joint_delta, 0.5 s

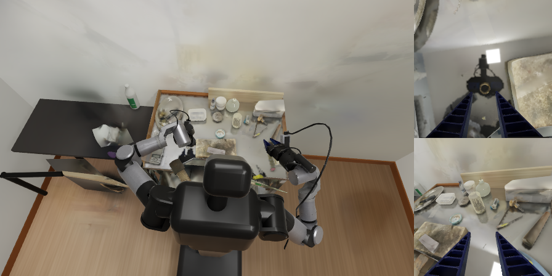R joints 2 -42 -31 -138 -72 65 -84, 413 -265 191, 83 42 -36, 36 -91 -22, 41. L joints -62 61 -49 -111 63 86 34, 431 180 39, 34 -3 -94, -10 -100 0, 39. Camera -190 26 1240, 49 3 -87, 8 -100 1

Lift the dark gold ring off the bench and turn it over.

R500500500500500500500499 L507495494504490492498501
